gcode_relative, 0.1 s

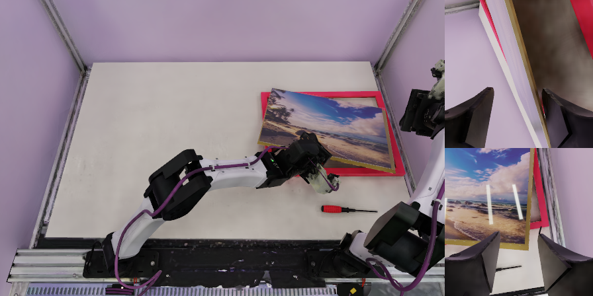R 300 -459 269, 71 -12 -69, -18 -98 -1, 46. L 324 -228 115, 54 -66 -53, -36 39 -85, 61. Camera -178 16 968, 50 1 -86, 0 -100 -1

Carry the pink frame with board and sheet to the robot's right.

T1 G91 G1 X0.0 Y0.0 Z0.0 A0.0 B0.0 C0.0 S46.3
T2 G91 G1 X-1.7 Y1.6 Z-4.4 A1.2 B0.8 C-0.2 S62.1
